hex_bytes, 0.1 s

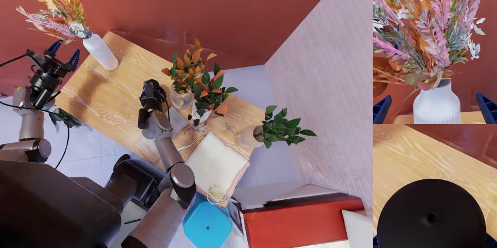R -187 763 353, -19 53 82, 98 1 22, 74. L -542 593 487, 52 -12 85, 85 0 -52, 95. Camera 850, 0 98 20, 100 0 0

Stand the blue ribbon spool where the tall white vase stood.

8087F9809800800800ABC800800800800800800103
